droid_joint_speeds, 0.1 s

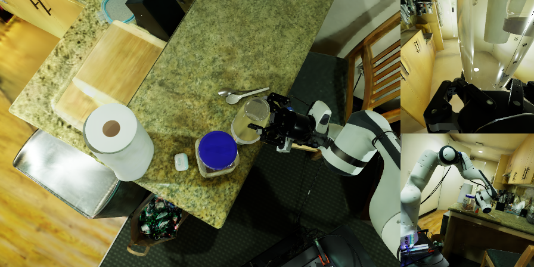R joints -19 19 -7 -119 115 87 -138, 679 -51 245, 64 71 31, -75 67 2, 76. Camera 520 203 997, 22 -13 -97, -49 -87 0

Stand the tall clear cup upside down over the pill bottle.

[0.00, 0.16, -0.01, 0.01, -0.01, -0.07, -0.13, 0.58]
